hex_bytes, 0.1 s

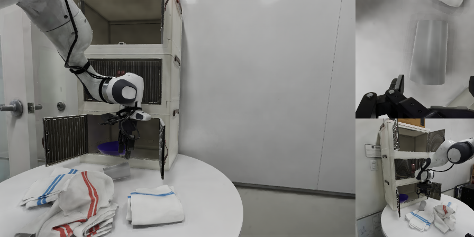R -221 255 716, -11 99 -6, -56 -1 83, 87. Camera 347, 0 12 99, 100 -3 0

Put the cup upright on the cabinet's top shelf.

7FA7FF80280080080001C
